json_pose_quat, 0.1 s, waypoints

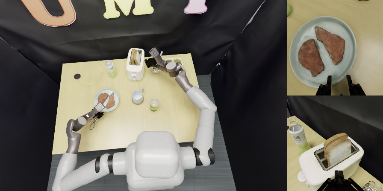R 688 -22 220, 62 63 -47, 72 -70 0, 0. L 371 348 65, 49 -35 -80, -79 -56 -24, 32. Camera 29 38 1234, 35 -2 -94, -8 -100 -1
{"right": {"position": [0.688, -0.022, 0.220], "rotation": [0.200, -0.789, -0.334, -0.475], "gripper": 0.000}, "left": {"position": [0.371, 0.348, 0.065], "rotation": [0.034, 0.826, -0.467, 0.313], "gripper": 0.032}}

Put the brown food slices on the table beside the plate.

{"right": {"rotation": [0.201, -0.789, -0.332, -0.476]}, "left": {"position": [0.394, 0.363, 0.069], "rotation": [0.043, 0.879, -0.376, 0.291], "gripper": 0.056}}
